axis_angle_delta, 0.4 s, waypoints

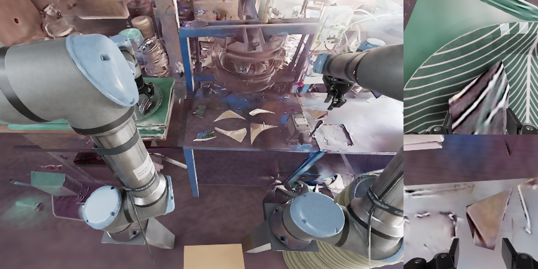R 564 -615 72, -1 0 -100, 100 -6 -1, 52. L 528 333 116, 1 0 -100, -43 90 0, 61. Camera -130 -6 760, 58 5 -81, 4 -100 -3

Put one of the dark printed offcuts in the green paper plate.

right position: 0.0 0.0 0.0; gripper: 5.2
left position: 0.0 -0.1 0.3; rotation: -0.17 0.99 -0.01 0.2; gripper: 7.8
